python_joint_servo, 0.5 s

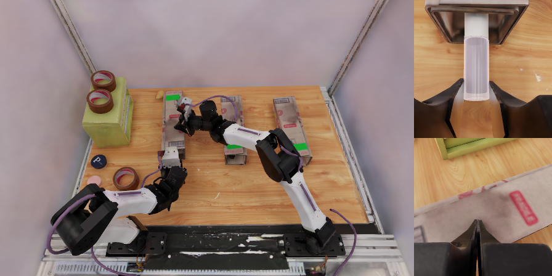R joints 42 139 104 17 -29 -10, 438 193 111, 30 92 -26, 95 -30 2, 0. L joints -42 73 15 20 -41 -27, 267 194 51, 88 8 -47, 10 -100 1, 28. Camera -177 42 951, 55 2 -83, 1 -100 -2
right.servo_j([0.734, 2.426, 1.820, 0.298, -0.506, -0.175])
right.gripper.move(0.000)
left.servo_j([-0.742, 1.266, 0.260, 0.353, -0.715, -0.473])
left.gripper.move(0.028)

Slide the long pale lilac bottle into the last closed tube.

right.servo_j([0.734, 2.437, 1.810, 0.268, -0.505, -0.178])
left.servo_j([-0.561, 1.653, 0.306, 0.958, -0.590, -0.230])
left.gripper.move(0.000)
